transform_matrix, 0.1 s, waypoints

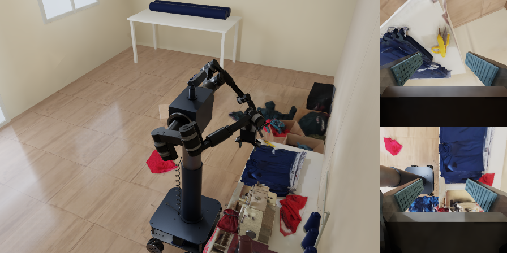R 397 -43 353, 0 31 -95, 100 1 0, 83. L 425 548 66, 61 -28 -74, 42 91 0, 82. Camera 671 -1574 1574, -33 75 -57, 92 40 0
right matrix: -0.010 1.000 -0.002 0.397 0.951 0.010 0.308 -0.043 0.308 0.002 -0.951 0.353; gripper: 0.083
left matrix: -0.676 0.419 0.607 0.425 0.309 0.908 -0.283 0.548 -0.669 -0.004 -0.743 0.066; gripper: 0.082

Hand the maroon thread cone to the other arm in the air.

right matrix: -0.003 1.000 -0.002 0.397 0.955 0.003 0.297 -0.043 0.297 -0.001 -0.955 0.353; gripper: 0.084
left matrix: -0.680 0.417 0.603 0.424 0.313 0.909 -0.276 0.549 -0.663 0.001 -0.748 0.070; gripper: 0.084
